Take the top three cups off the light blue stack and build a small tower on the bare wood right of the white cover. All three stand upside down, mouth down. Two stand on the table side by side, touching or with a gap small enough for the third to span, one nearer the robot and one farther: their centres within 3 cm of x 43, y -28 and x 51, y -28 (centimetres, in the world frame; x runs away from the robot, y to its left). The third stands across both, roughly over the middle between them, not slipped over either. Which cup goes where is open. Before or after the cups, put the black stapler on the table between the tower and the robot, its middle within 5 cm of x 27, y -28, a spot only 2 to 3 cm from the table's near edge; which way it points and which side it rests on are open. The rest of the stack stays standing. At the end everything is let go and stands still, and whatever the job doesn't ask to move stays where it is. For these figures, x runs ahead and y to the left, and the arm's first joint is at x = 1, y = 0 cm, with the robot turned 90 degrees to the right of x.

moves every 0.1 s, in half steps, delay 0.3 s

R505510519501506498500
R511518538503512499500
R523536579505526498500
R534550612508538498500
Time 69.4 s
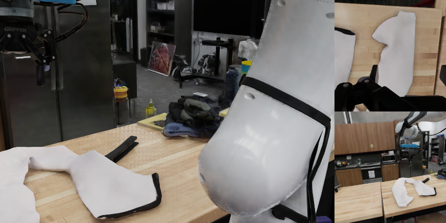C518 R432547413503598479424489437088e531470363

R543564638509546496500
R545570650510550494500
R544574655510552494500
R543574654510554494500
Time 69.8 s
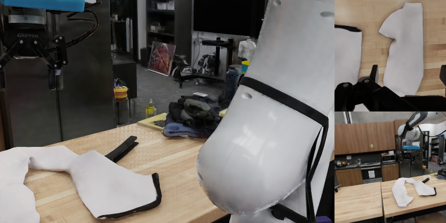C518 R434551421501598481418490443088e530470364

R543572654510554494500
R542570656510554494500
R541568657510554494500
R537566660511554492500
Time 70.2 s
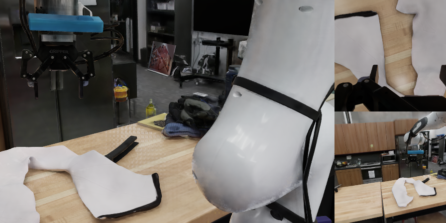C518 R442563446498599486405494469088e526471372

R535566664511554492500
R534568665511554492500
R534572665510554494500
R535576664510554494500
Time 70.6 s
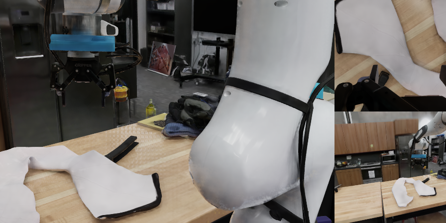C518 R450574469497600491400497495088e521474382

R531592647508548493500
R526606631508542493500
R515618602506528494500
R508626580505518496500
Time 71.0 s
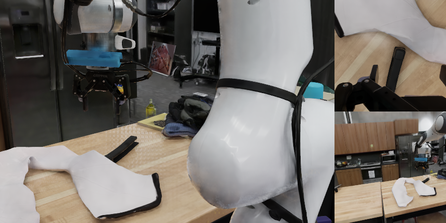C518 R457586491498600496402499521088e514479394

R502606554502510497500
R498582537501506498500
R494544527
R496514520
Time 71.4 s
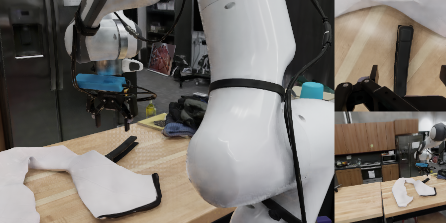C518 R460604503500600499406500534088e509487406

R495496518
R497492514
R498492512
R499494511
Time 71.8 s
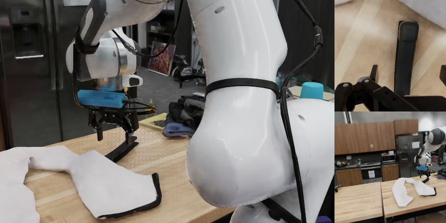C518 R460613506501600498406502534088e506492411

R500496509
R500500504
hold
hold
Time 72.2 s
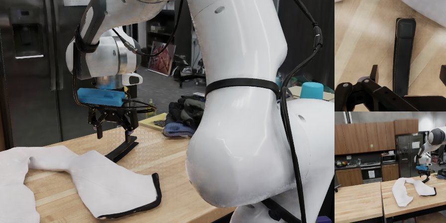C518 R460612507501600499406501535088e506492411

hold
hold
hold
hold
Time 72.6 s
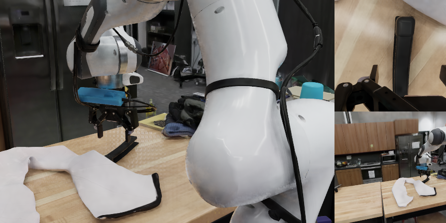C518 R460612507500600499407501536088e506492411

hold
R504520497500498500472
R507542495500498500472
R506558497500498500475
R505566498502498501485
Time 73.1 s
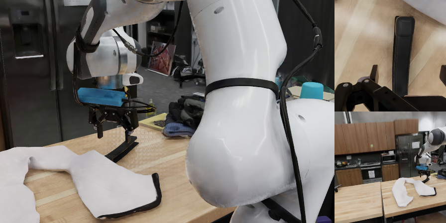C518 R460612508500600499407501536087e506493411

R504552500503498502460
R503532499503496502460
R503512499503496504460
R501500498503496504460
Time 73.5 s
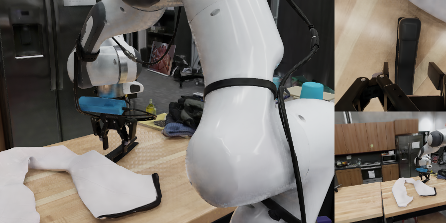C518 R460618507501600498407502537060e504495413

R500496500503496504463
R501496498503496504468
R501474498503496504468
R502452497502496501468
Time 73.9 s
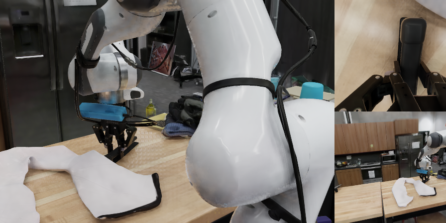C518 R461623507501600498407502537032e504497415

R508408490
R513368484
R554364452498506499490
R594374426498514499490
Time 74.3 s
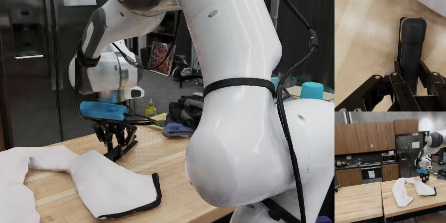C518 R460622508500600499407501536032e504497415

R635416396497524496490
R657454377496530495490
R663478366496534495490
R658490368500534496490
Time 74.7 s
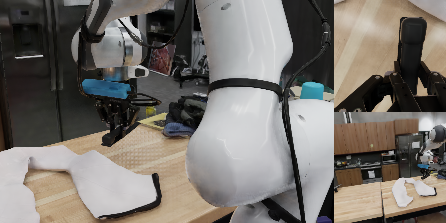C518 R465604506498600501408498539032e510487406

R652490369502534497490
R649488372504534497490
R647484375504536500490
R646484377504536500490
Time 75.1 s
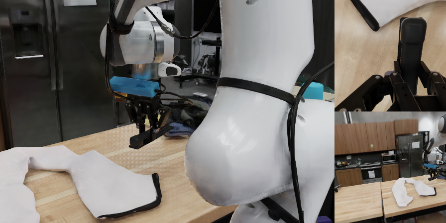C518 R488602490500600498415501552032e521477393

R643488378504536500490
R640494379504536500490
R614530397506528501490
R590564415506520501490
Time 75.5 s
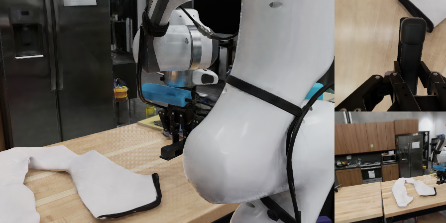C518 R511603474500600497425502566032e532472380

R553580445504512500490
R526582469503506499490
R509570491
R505560503
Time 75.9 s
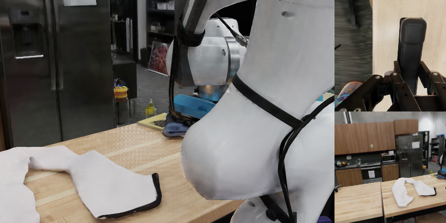C518 R529609460499600499435500576032e539470369

R502540508
R500522509
R500506509
R499498511
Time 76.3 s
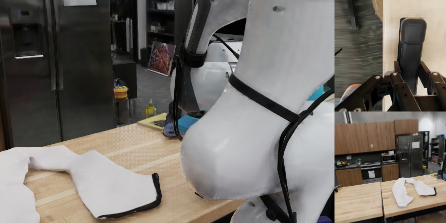C518 R531619456499600499436500577032e537471375

R499494511
R500494509
R499496506
hold
